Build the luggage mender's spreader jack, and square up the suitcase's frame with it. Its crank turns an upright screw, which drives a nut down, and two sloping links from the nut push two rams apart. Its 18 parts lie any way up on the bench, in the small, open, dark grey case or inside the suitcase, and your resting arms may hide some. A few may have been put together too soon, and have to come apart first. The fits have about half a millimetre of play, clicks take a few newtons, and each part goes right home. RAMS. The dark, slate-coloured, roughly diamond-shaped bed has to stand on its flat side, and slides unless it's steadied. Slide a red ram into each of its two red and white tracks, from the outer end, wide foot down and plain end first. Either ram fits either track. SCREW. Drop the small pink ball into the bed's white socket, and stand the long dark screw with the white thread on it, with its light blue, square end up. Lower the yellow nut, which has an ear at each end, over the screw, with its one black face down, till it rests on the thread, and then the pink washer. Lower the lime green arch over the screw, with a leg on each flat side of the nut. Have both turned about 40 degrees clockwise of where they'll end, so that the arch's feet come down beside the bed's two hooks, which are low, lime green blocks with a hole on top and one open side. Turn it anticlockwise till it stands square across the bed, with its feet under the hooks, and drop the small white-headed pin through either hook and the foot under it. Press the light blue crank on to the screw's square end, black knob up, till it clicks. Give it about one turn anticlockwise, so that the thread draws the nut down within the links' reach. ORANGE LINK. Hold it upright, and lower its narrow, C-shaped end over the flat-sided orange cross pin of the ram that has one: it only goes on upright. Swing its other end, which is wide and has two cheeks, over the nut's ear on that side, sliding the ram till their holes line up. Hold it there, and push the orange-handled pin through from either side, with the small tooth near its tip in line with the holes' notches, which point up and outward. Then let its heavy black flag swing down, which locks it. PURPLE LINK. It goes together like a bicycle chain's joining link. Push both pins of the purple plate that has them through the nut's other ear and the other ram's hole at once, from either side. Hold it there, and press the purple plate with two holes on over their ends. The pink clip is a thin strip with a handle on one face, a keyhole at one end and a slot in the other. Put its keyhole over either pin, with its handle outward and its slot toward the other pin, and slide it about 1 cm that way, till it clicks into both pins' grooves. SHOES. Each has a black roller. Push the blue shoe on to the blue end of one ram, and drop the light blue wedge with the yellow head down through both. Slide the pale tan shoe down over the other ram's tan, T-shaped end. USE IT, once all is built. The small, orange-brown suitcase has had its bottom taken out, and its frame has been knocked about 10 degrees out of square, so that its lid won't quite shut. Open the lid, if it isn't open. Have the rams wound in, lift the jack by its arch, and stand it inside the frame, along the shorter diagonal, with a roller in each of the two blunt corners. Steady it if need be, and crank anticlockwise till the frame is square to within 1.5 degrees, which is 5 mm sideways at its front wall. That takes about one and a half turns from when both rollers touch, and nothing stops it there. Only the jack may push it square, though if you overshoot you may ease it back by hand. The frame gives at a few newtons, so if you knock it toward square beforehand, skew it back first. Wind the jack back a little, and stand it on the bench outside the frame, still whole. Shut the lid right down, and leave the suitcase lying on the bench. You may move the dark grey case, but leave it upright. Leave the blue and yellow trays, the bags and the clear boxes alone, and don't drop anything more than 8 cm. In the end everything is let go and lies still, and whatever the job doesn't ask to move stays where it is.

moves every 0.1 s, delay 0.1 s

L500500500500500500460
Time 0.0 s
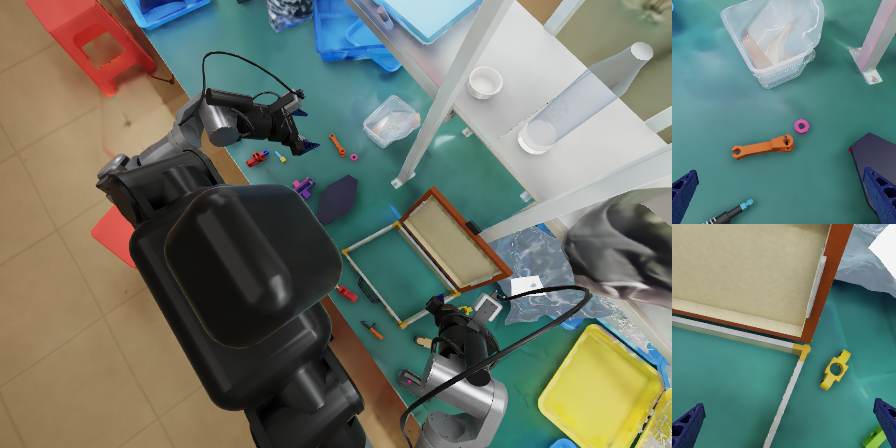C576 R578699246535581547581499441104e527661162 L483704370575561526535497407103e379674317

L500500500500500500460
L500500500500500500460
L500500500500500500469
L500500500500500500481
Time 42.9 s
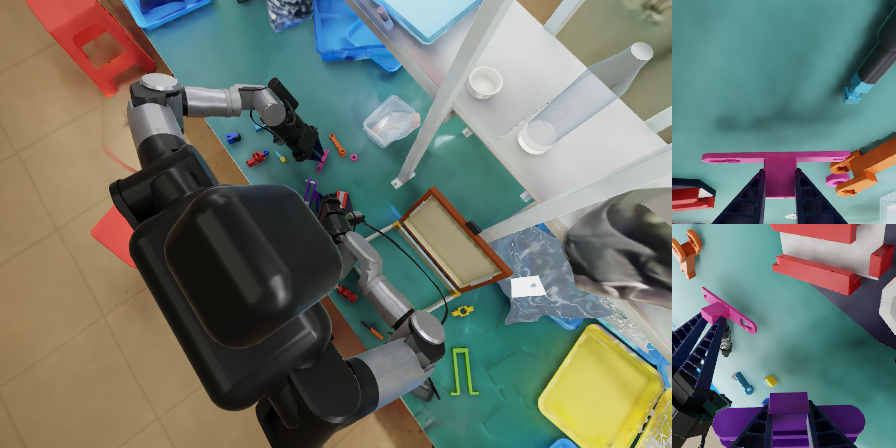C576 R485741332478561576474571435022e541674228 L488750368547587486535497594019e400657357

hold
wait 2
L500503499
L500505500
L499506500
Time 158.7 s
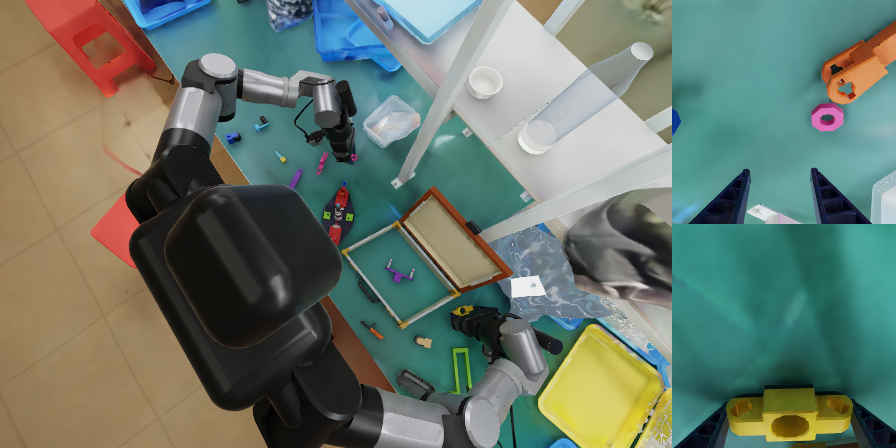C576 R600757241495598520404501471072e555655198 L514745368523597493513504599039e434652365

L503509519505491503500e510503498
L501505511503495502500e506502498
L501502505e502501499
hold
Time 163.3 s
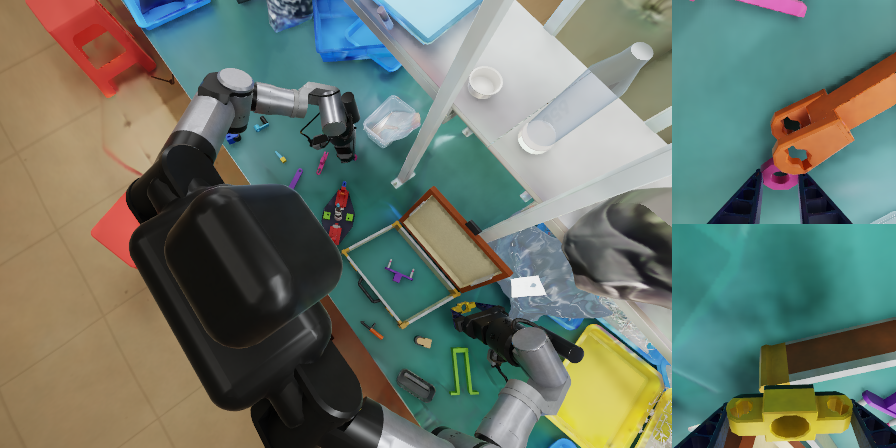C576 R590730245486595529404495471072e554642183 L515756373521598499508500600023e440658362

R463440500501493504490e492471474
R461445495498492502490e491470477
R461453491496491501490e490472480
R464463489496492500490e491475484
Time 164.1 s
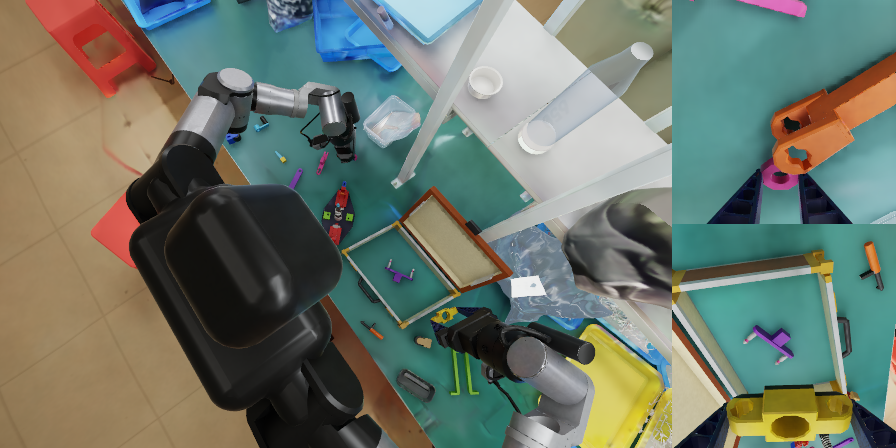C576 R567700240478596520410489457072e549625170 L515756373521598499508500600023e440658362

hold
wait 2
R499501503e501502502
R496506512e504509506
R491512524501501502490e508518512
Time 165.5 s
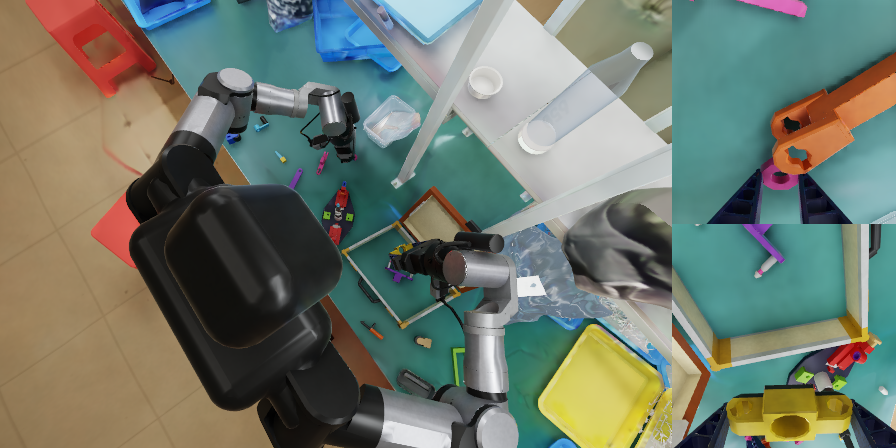C576 R538714290472594519412483455072e558647208 L515756373521598499508500600023e440658362

R437503560500491493490e493503573
R439502550500491492490e488497568
R442501540501491491490e484494561
R451502531501492491490e482492552
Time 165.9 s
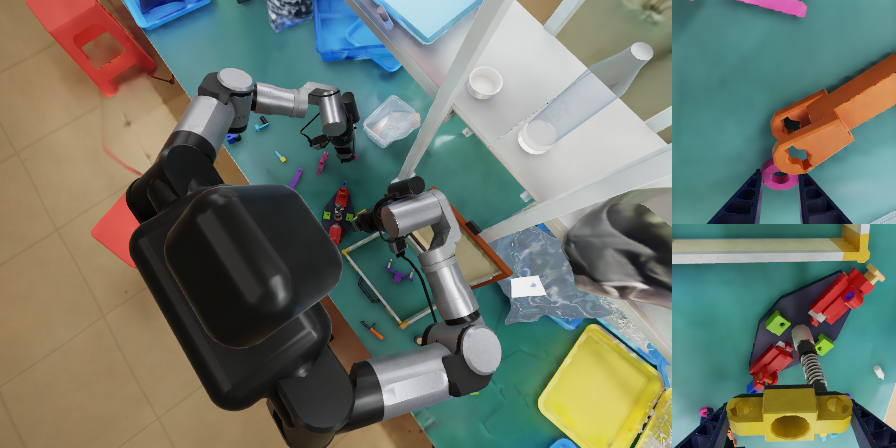C576 R514715312480597517416492446072e555648234 L515756373521598499508500600023e440658362

R458502522501493492490e482492541
R470502515501495493490e485493530
R483501508501497496490e491495517
R494501503e497498506
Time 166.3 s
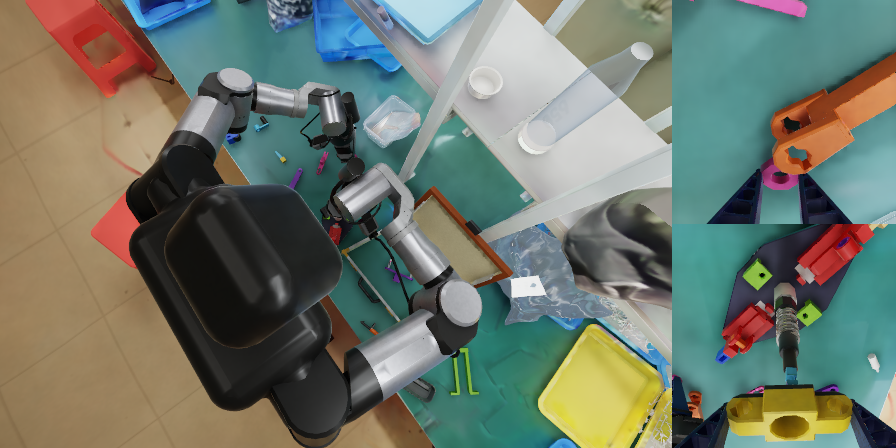C576 R500716318488598517420500440072e549646248 L515756373521598499508500600023e440658362

hold
hold
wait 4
R502502498
R504504496500499499490
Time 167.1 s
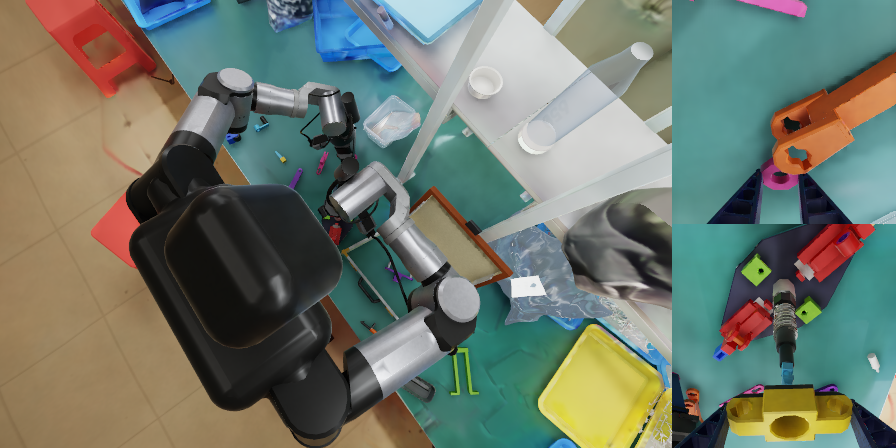C576 R500716319488598517420501439072e549646249 L515756373521598499508500600023e440658362

R503508496
R501511498
R500512499
R500512499
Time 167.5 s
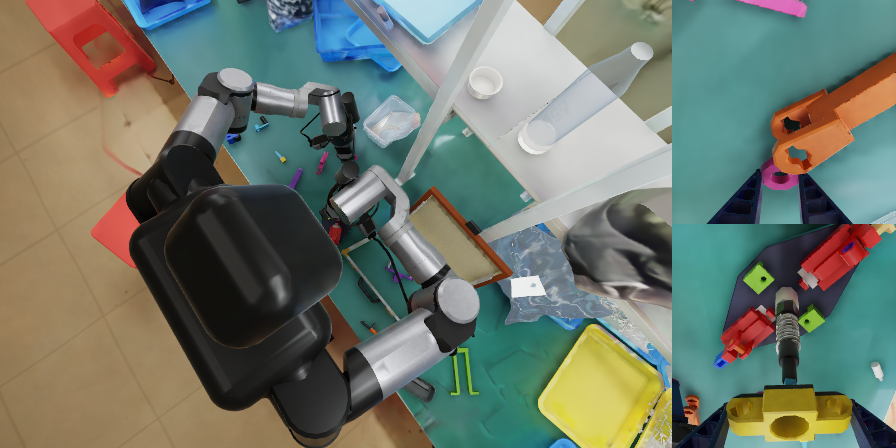C576 R501720318489598517421502439072e549647248 L515756373521598499508500600023e440658362

R500511499
R500511498
R500507499
R500507499
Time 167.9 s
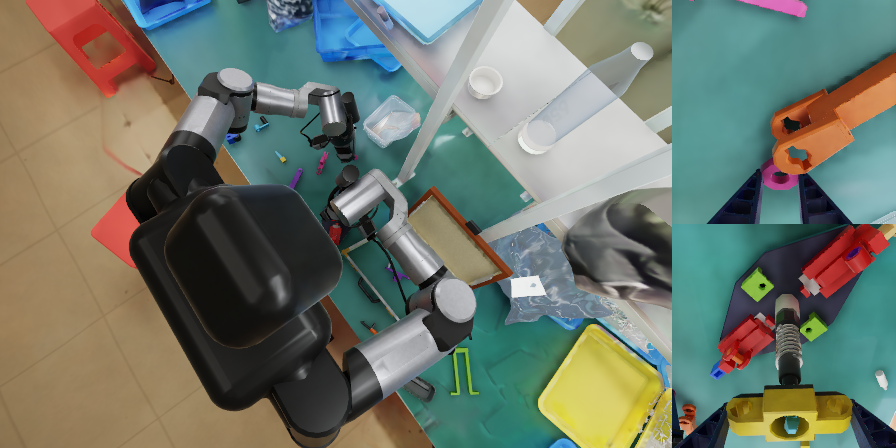C576 R501723318489598517421502439072e548649248 L515756373521598499508500600023e440658362

R500507499
R500508498
R500507499
R500506499
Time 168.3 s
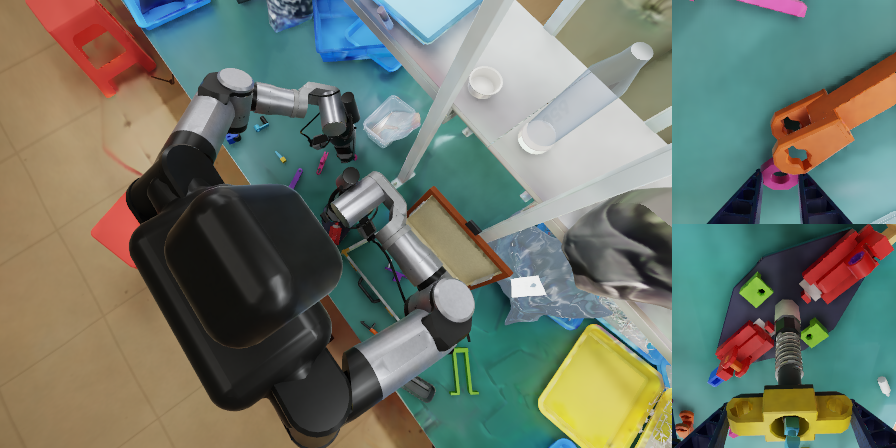C576 R502726318489598517421502439072e548650247 L515756373521598499508500600023e440658362

R500506499
R500506500
R499505500
R499505499
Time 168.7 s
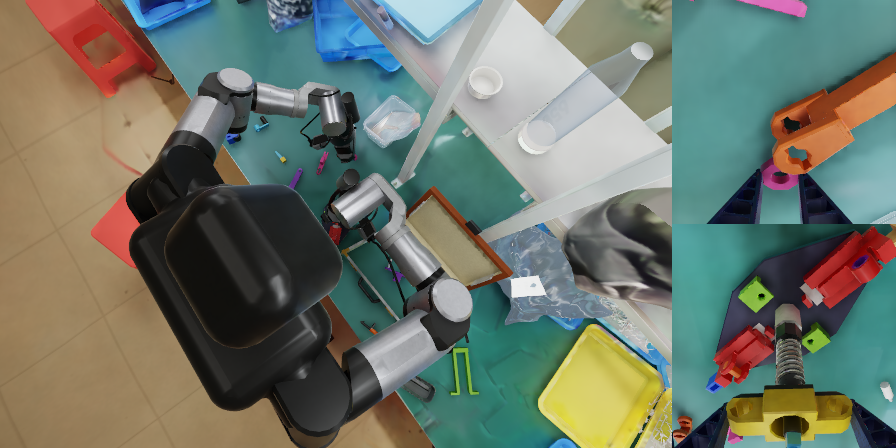C576 R502728318489598517421502439072e548651247 L515756373521598499508500600023e440658362

R500505499
R500505499
R500504500
R499503499
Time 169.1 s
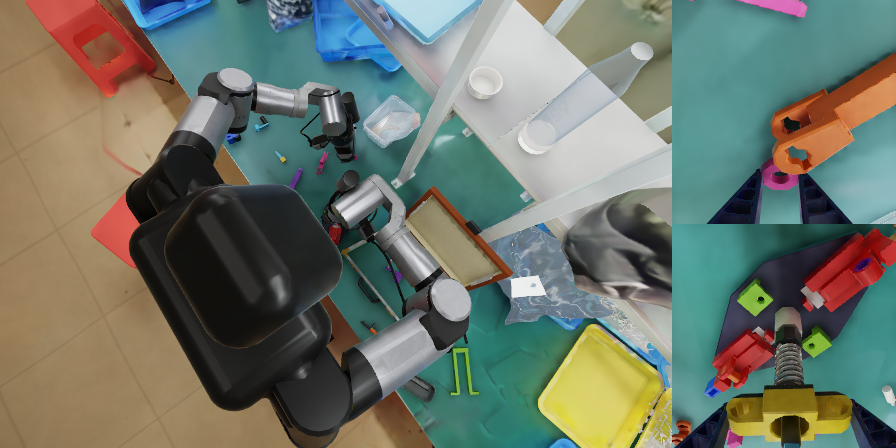C576 R502730317489598517421502439072e547652247 L515756373521598499508500600023e440658362

R499504499
R499504500
R500504500
R500504500
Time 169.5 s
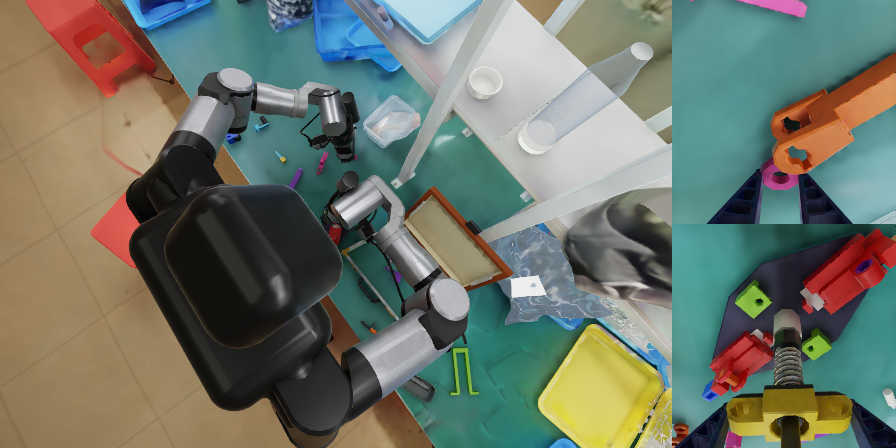C576 R502731318489598517421502439072e547653247 L515756373521598499508500600023e440658362

R500505499
R499504499
R500503499
hold
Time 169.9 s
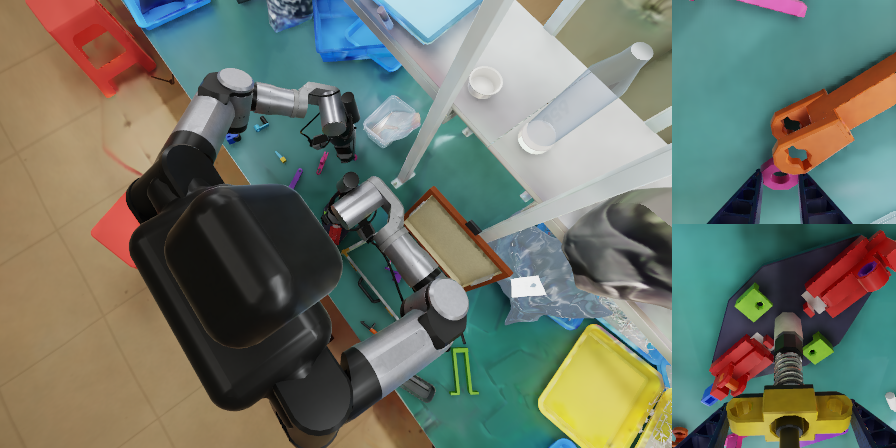C576 R502732318489598517421502439072e547653247 L515756373521598499508500600023e440658362

hold
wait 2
R500500500500500500514
R500500500500500500509
R500500500500500500507
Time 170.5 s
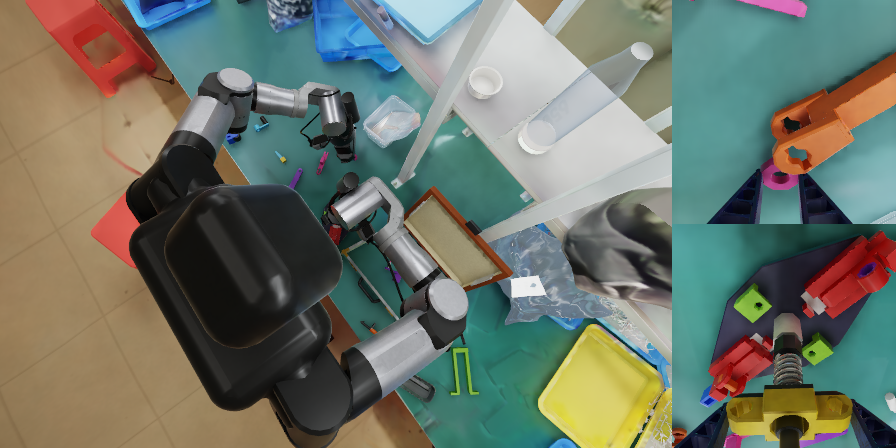C576 R502732317489598517421502439081e547653247 L515756373521598499508500600023e440658362

hold
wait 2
R500494499
R501488499
R501487500
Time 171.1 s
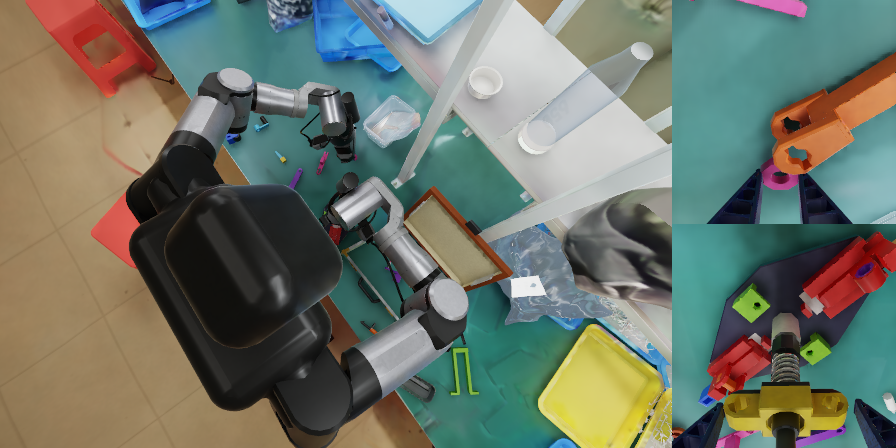C576 R501731317489598517421501439080e547653247 L515756373521598499508500600023e440658362

R501486500500500500482
R501485499500500500482
R502486500500501500489
R501493500
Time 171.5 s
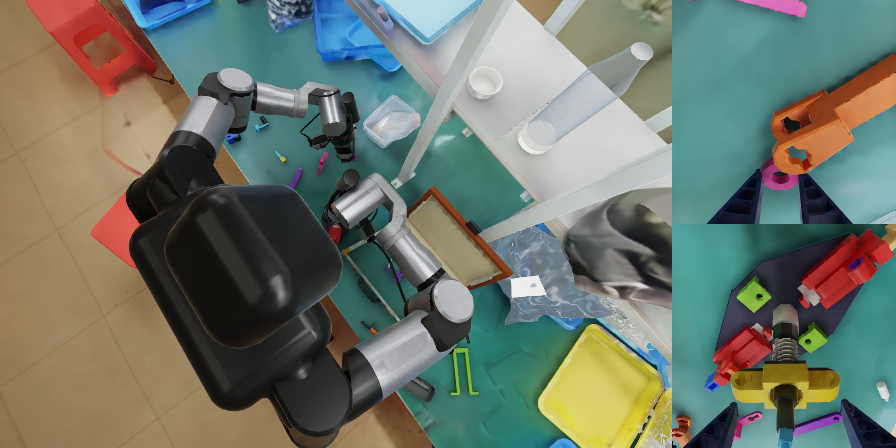C576 R502726317489598517421501439063e548650247 L515756373521598499508500600023e440658362

R501497500
hold
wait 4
R508498498500501501500e504500494
R529496490499504502500e512500480
